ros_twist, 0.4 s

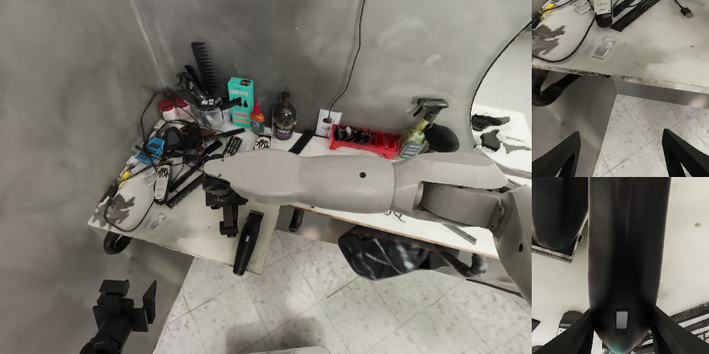R 531 121 91, 26 -1 -97, -2 100 -2, 43. L 331 340 71, 86 -8 -51, -14 -99 -7, 64. Base. Head -5 56. Camera 166 55 726, 56 -5 -83, -9 -100 0

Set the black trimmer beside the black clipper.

right_twist: {linear: {x: -0.105, y: 0.056, z: -0.017}, angular: {x: 0.05, y: 0.02, z: -0.89}}
right_gripper: {position: 0.026}
left_twist: {linear: {x: 0.000, y: 0.000, z: 0.000}, angular: {x: 0.00, y: 0.00, z: 0.00}}
left_gripper: {position: 0.064}
cmd_vel: {linear: {x: 0.000, y: 0.000}, angular: {z: 0.000}}
head: {pan: 0.00, tilt: 0.00}
